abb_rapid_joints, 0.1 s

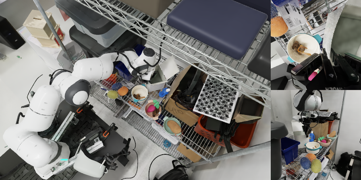R joints 9 56 -24 -72 23 124 92, 750 -93 126, 2 -1 -100, 94 -34 2, 16. Camera 238 -465 1251, 32 31 -89, 67 -74 -2
MoveAbsJ [9.2,56.2,-23.6,-71.7,22.5,124.1,92.0], vmax, fine, tool0;
g_MoveTo 16.1;

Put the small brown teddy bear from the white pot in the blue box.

MoveAbsJ [9.6,53.5,-23.9,-73.0,21.7,122.7,90.4], vmax, fine, tool0;
g_MoveTo 37.7;
